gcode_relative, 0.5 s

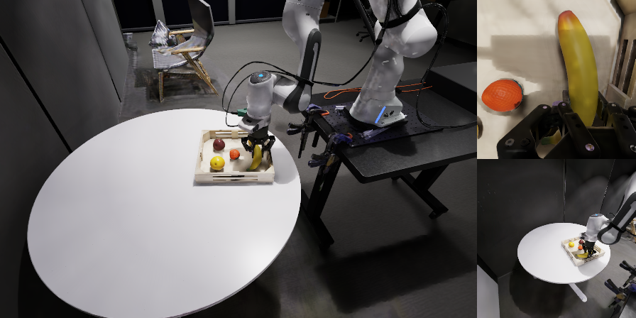R 507 19 26, -3 0 -100, -98 19 3, 33. Camera 774 725 701, -18 -71 -68, -97 25 0

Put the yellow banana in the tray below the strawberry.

G91 G1 X-0.2 Y-0.2 Z0.6 A0.1 B-0.1 C0.0 S5.0
